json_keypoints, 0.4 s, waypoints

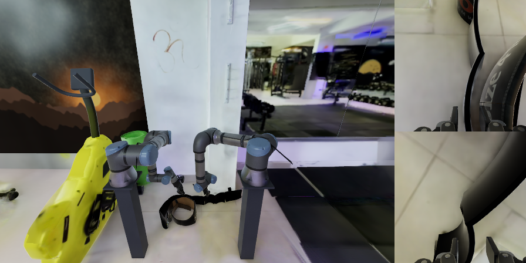R 457 -120 106, 10 -17 -98, 81 59 -2, 36. L 467 109 110, -10 -46 -88, -100 3 10, 28. Camera -740 -78 1212, 94 2 -34, 2 -100 -2
{"right": {"points": [444.4, -99.7, 223.4, 434.3, -136.6, 106.3, 479.6, -103.6, 105.4]}, "left": {"points": [478.8, 164.1, 215.8, 443.4, 109.3, 112.3, 491.1, 108.1, 107.7]}}

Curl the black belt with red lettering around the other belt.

{"right": {"points": [446.1, -99.9, 212.6, 436.2, -136.7, 95.6, 480.8, -105.0, 94.6]}, "left": {"points": [478.2, 158.7, 205.7, 443.1, 103.9, 102.1, 490.5, 102.7, 97.6]}}
